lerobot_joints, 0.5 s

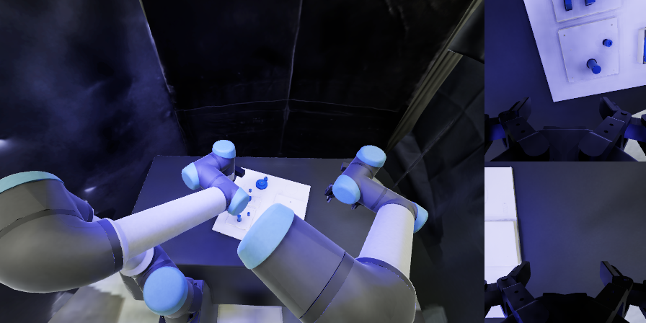R joints -223 -109 135 -116 -90 -24, 321 -370 159, 0 0 -100, -34 -94 0, 85. L joints -223 -98 128 -111 -93 -12, 332 105 141, -16 7 -99, -51 -86 2, 85. Camera -120 5 932, 65 3 -76, 2 -100 -2
{"right_j1.pos": -223.5, "right_j2.pos": -109.2, "right_j3.pos": 134.8, "right_j4.pos": -115.9, "right_j5.pos": -89.9, "right_j6.pos": -23.7, "right_grip.pos": 100, "left_j1.pos": -223.2, "left_j2.pos": -97.9, "left_j3.pos": 127.7, "left_j4.pos": -110.6, "left_j5.pos": -93.1, "left_j6.pos": -11.7, "left_grip.pos": 100}

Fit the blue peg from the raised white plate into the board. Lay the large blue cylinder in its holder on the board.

{"right_j1.pos": -223.5, "right_j2.pos": -109.2, "right_j3.pos": 134.8, "right_j4.pos": -115.9, "right_j5.pos": -89.9, "right_j6.pos": -23.7, "right_grip.pos": 100, "left_j1.pos": -212.0, "left_j2.pos": -106.6, "left_j3.pos": 133.2, "left_j4.pos": -116.6, "left_j5.pos": -90.2, "left_j6.pos": 4.8, "left_grip.pos": 100}
